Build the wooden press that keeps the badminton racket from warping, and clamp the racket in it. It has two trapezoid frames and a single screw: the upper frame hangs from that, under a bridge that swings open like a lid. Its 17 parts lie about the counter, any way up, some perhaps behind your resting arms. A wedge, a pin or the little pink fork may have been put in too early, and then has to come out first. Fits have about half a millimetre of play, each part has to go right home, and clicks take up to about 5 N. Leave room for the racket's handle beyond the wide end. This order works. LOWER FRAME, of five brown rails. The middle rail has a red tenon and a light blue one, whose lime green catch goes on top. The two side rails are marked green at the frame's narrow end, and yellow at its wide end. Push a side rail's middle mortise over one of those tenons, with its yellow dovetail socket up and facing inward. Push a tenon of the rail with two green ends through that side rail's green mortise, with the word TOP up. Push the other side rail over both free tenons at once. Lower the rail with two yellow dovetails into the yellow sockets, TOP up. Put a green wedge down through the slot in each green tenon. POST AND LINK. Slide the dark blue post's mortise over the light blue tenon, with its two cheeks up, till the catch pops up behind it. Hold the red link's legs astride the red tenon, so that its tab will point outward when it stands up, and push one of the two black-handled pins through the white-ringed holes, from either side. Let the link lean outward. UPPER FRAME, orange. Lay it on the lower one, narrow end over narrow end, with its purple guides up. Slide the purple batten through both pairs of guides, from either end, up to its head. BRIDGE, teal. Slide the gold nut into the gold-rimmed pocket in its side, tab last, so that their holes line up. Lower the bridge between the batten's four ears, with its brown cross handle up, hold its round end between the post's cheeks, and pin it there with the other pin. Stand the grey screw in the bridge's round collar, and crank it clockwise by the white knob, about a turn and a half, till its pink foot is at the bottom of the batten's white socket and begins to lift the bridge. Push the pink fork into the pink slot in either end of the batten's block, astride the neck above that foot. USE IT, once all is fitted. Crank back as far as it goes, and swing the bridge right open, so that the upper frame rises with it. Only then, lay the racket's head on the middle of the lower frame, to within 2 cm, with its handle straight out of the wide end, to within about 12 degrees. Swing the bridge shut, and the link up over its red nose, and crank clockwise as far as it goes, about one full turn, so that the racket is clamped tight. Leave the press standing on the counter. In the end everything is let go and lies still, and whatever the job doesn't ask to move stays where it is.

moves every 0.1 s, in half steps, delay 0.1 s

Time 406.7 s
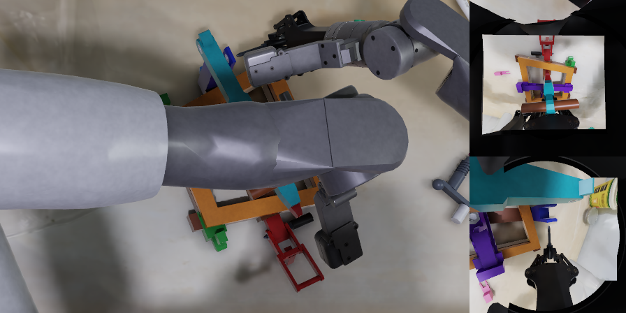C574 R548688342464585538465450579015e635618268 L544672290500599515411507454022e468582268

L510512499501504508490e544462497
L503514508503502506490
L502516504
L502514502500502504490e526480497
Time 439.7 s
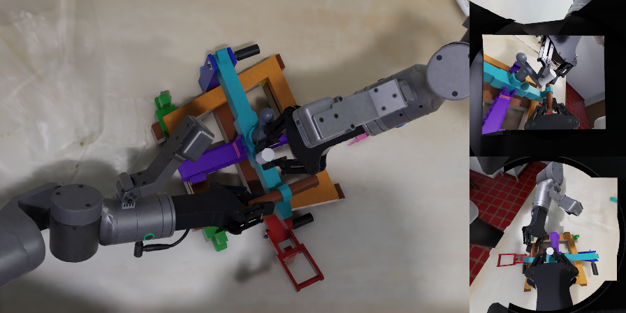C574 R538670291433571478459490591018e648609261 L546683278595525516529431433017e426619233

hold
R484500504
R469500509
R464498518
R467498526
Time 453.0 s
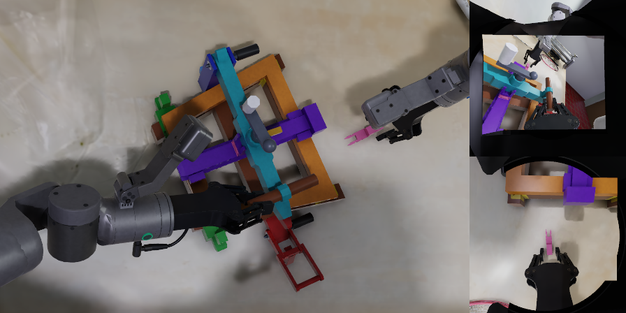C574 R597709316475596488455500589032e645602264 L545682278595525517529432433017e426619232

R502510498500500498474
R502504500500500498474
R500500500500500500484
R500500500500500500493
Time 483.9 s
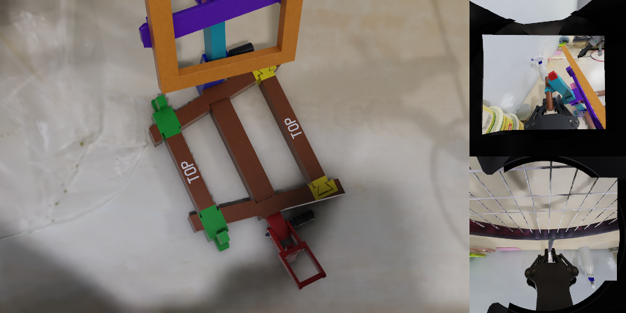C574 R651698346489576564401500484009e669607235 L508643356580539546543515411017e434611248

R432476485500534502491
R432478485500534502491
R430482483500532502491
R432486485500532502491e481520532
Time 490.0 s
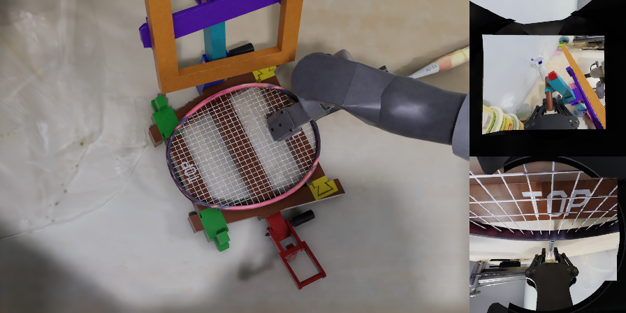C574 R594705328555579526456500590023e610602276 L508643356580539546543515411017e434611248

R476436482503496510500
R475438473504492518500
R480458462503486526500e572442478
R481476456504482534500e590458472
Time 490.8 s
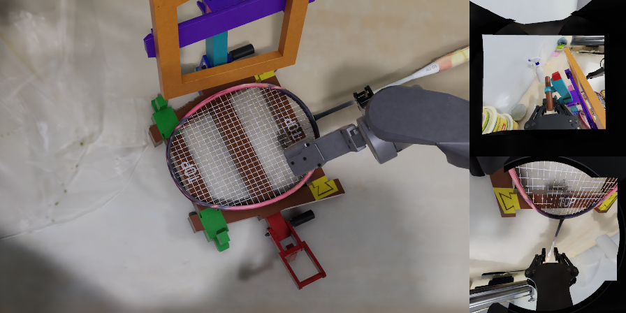C574 R587691315525590536446483582023e633588268 L511640351581539543544508410017e432610245

R488492465503486526500 L532470440487500491490
R488490467503488524500 L532474442489500491490
R490492465503488524500 L532480442487502493490
R488494465505486526500 L534484438485502494490
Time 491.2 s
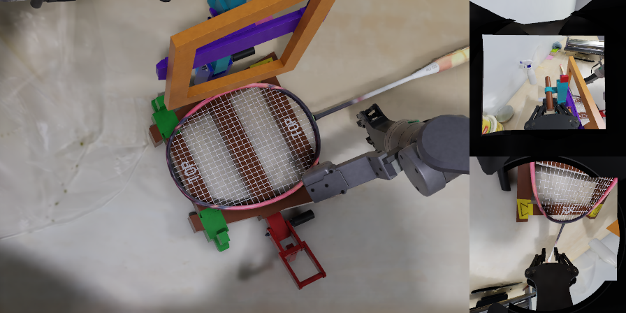C574 R585690308507592539443472577023e647590260 L517635339584539539543497410017e428609240

R492496465502488522500 L530488442487500493490e487510475
R492500461502490522500 L528496443489498493490e487514473
R490500463503488526500 L528500443487498493490
R492502461501488524500 L526502445487498493490
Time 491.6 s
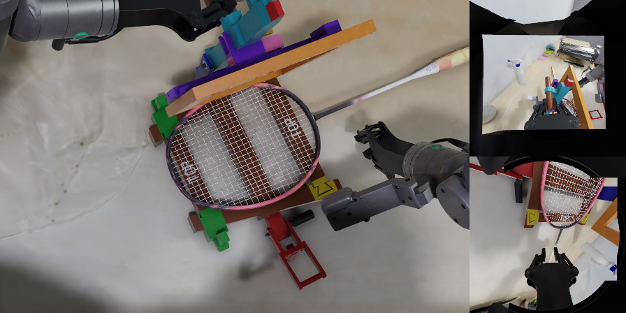C574 R583688302487590541442459570023e659593250 L524634326586538534542485410017e426610234

R494502462502488522500 L523506447487498493490
R492504461503488524500 L523510447487496493490
R494506462500490522500 L521510451489496495490
R494508462500490522500 L521516453489496495490
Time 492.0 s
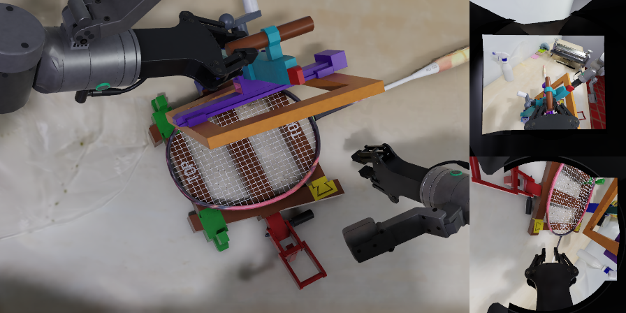C574 R581688294468586541444448564023e668597237 L530636313588538529540473412017e424611229

R490508463503488524500e533534428 L521520453489496493490
R494510462503490524500e527534433 L520518458489496493490
R494510462501490524500 L520522460489496491490
R494512460501488524500 L520526462489496491490
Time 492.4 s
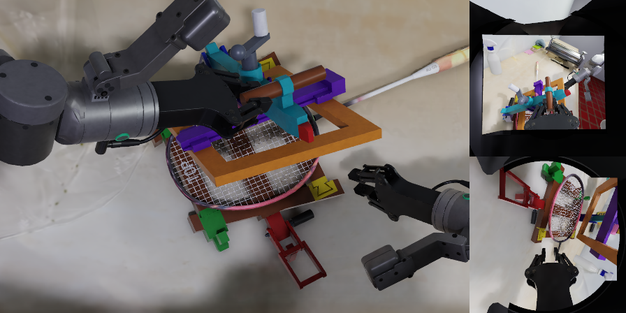C574 R578689288451578540448437558023e673602224 L535643301589537525539463416017e422611225

R496514464500490522500 L520528462489498493490
R496518464500490522500 L518530466489498491490
R494518462503488524500 L519536468489496491490
R496520464500490522500 L517536470489496491490
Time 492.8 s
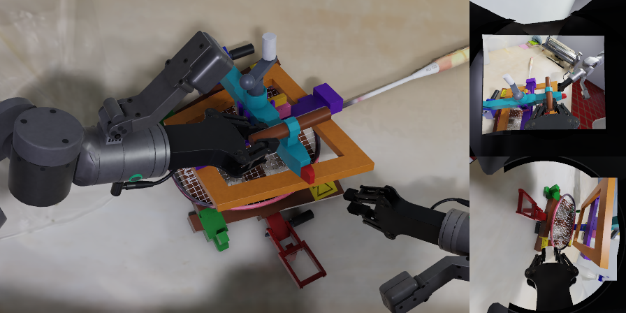C574 R576691280435567536455428552023e675605216 L539651291591535522537453420017e422613223

R498520462500490522500 L517538472489498491490e502522496
R496520460503488524500e501516492 L516544476487498491490e502526500
R496522462500488520500 L516542478489496491490
R496522462498490520500 L513546487489496491490
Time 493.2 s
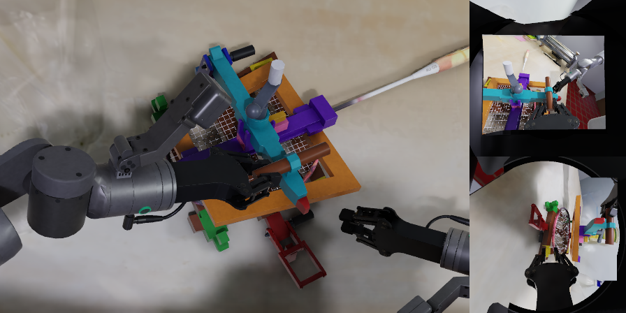C574 R575693273421554531463419546023e676607215 L543662284592533518535443426017e422616222

R494518464500488522500 L513548489489498491490
R496520466500490518500 L509542493489498491490
R497516476499494512500 L508524497493498493490
R495514472500492514500 L506514503
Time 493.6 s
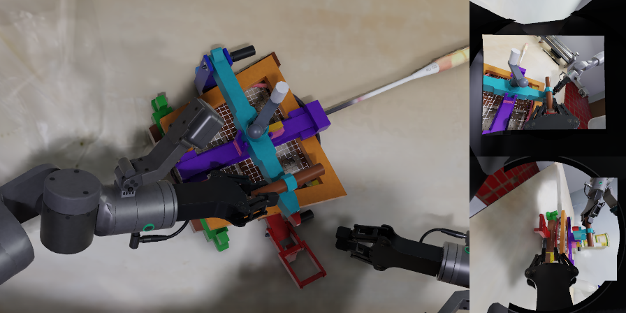C574 R573696267413542526472414543023e675609218 L545673279594531516533435432017e423620224

R493514471502490516500e494526515 L505508506500498496490
R495518472500490514500e495528513 L505504508
R496514478499494512500 L503500508500498496490
R498510480501494510500 L503498508
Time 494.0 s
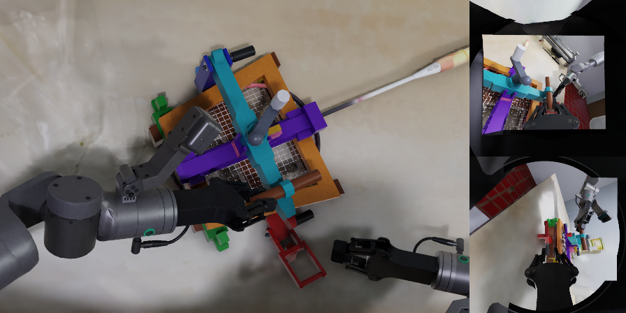C574 R572698263407532521479411541023e674613221 L545677278594530516533433433017e424622225

R499506488501496506500 L503492510
R499506494 L503494510500498496490
L503498510
L503502508
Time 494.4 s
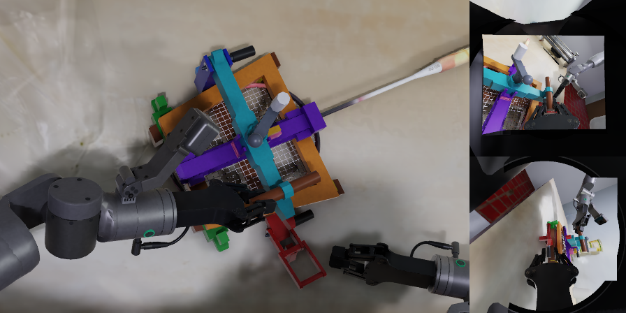C574 R572699261406528519481410540023e673615222 L545678278594529515532432434017e424623225

L503504508500498498490
L503502508
L501500508
L499500508
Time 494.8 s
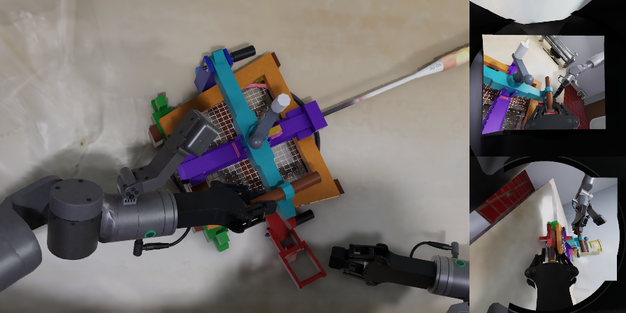C574 R572699261406528519481410540023e673615222 L546679278595528515531431435017e424623226

L499500508
L499500508
L499500508
L499500508
L499500508
L499500508
L499498508
L499498508
L499500508
L499500508
L499500508
L499500506
L499500506
R488504503 L499498506
R478506504 L499500506
R476506505 L499500506
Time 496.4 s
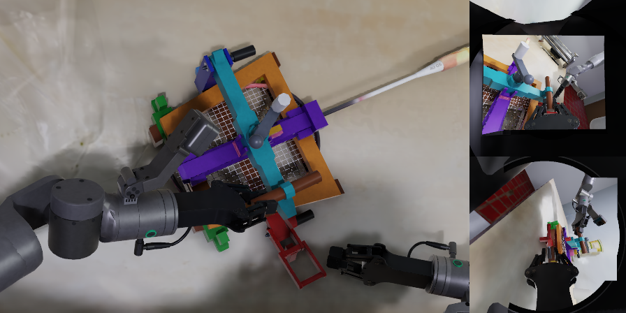C574 R571699261406528519481410540023e673615223 L546679278595528515531431435017e424624226

R486504503 L499500506
R486502503498500502500 L499500506
R486504503 L497500506
R487504505 L497500506
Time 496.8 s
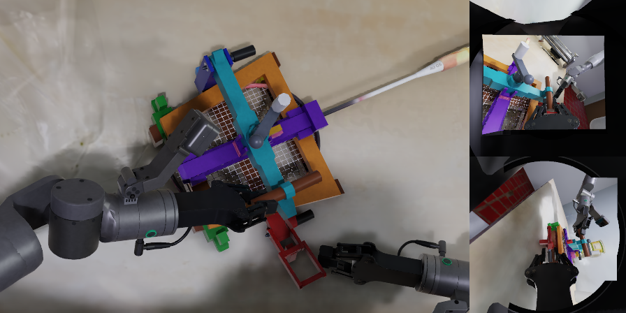C574 R567700261406528519482410541023e672617226 L546679278595528515531431435017e424624226

R488504505 L499498506
R488502505 L499500506
R488504503 L497500506
R492502503 L497500506
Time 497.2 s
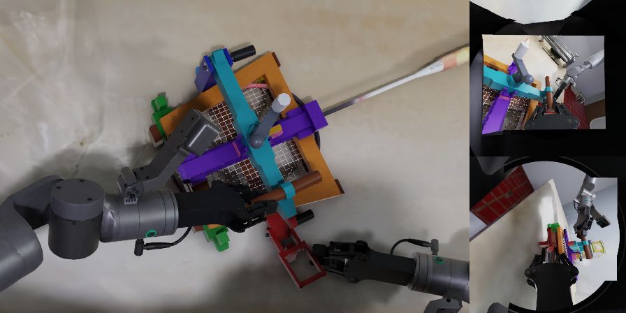C574 R565701262406527519482410541023e671618228 L546679278595528515531431435017e424624226

R496500502500498500477 L499500506
R500500504500500500477 L499500506
R500500504500500500487 L497500506
R502502502500500500489 L497500506
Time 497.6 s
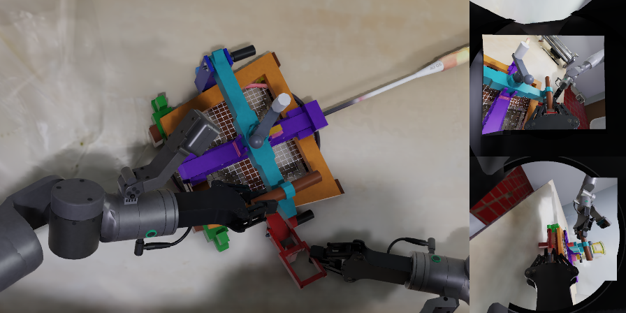C574 R564701262405527518482410541011e671619229 L546679278595528515531431435017e424624226

R502502502500500500489 L497500506
R502502502500500500489 L499500506
L499500506
L498500504
L498500504
hold
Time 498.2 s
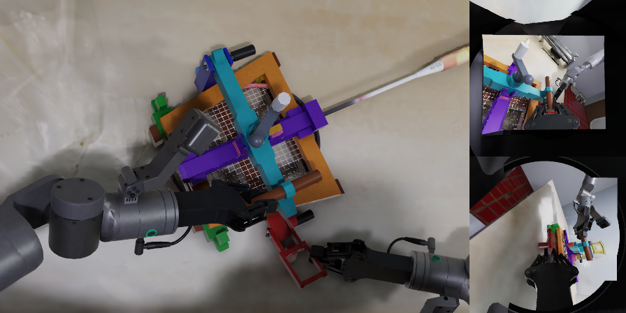C574 R564701262405527518483410541011e670619229 L546679279595528516531431435017e425624226

hold
hold
hold
hold
R498494504489502491490
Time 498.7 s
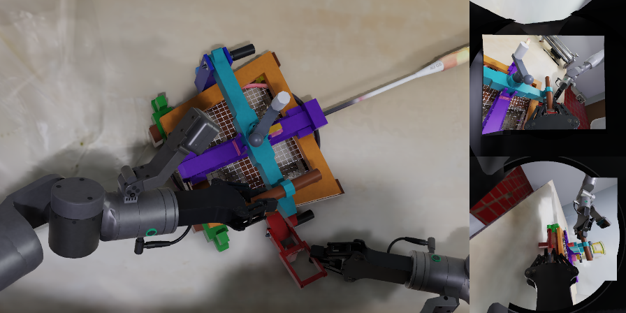C574 R564701262405526518483410541011e671619229 L546679279595528516531431435017e425624226

R495488507476502482490
R495482509470500481490
R495482511470498483490
R495484511470498483490
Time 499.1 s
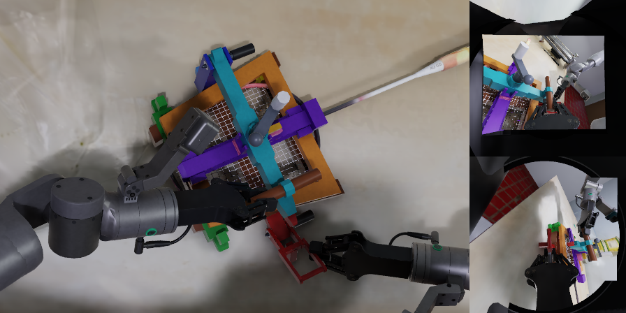C574 R563699263409539513474422557011e672615228 L546679279595528516532431435017e425624226

R493484513470498483490
R493486513470498483490
R493486513470498483490
R491488513470498485490
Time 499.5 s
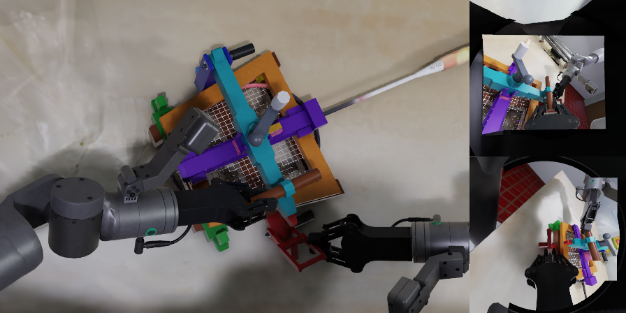C574 R562696266414551501466441573011e671612231 L546679279595528516532431435017e425624226

R492490515470498485490e487500530
R492492515470498483490e484502534
R492492515470500483490
R492494515470498485490
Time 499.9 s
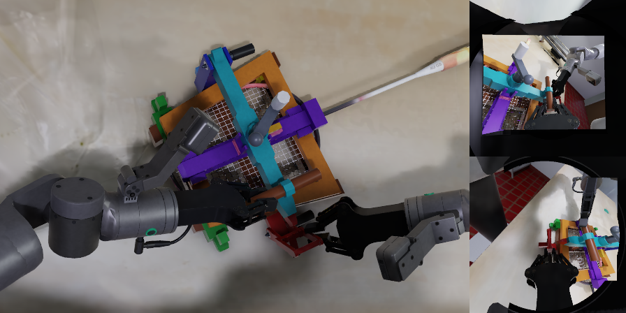C574 R561694269420559488461464585011e668611237 L546679279595528516532431435017e425624226

R492494517468498485490
R492496515472498485490
R491498513478498486490
R493498511481498490490
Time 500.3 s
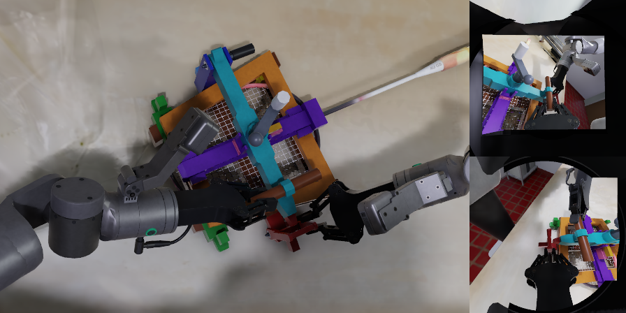C574 R560693272427563475458488590011e662610246 L546679279595528516532431435017e425624226

R493500509481498492490
R493500509481498490490
R493500509481498490490
R495500507487498493490e484510516
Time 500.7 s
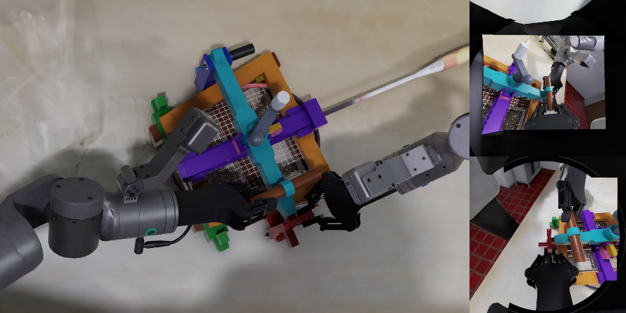C574 R559693274432564465457504590011e657611252 L546679279595528516532431435017e425624226

R496500502e494510505
hold
R498500496
R498500496
